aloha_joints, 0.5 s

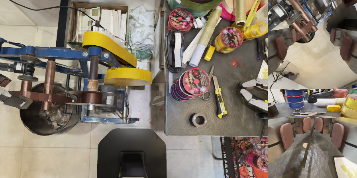R joints -22 10 136 71 15 69 -151, 475 -458 49, 35 83 -43, 92 -39 -1, 16. L joints -149 -74 114 -106 -70 148 -23, 440 426 160, -8 -3 -100, -67 -74 8, 102. Camera 364 19 838, 13 -2 -99, 0 -100 2
[-2.608, -1.295, 1.984, -1.850, -1.221, 2.582, -0.398, 1.00, -0.379, 0.178, 2.366, 1.238, 0.262, 1.210, -2.638, 0.15]

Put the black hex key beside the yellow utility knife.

[-2.608, -1.300, 1.986, -1.851, -1.222, 2.581, -0.404, 1.00, -0.307, -0.106, 2.250, 1.614, 0.166, 1.005, -2.762, 0.15]
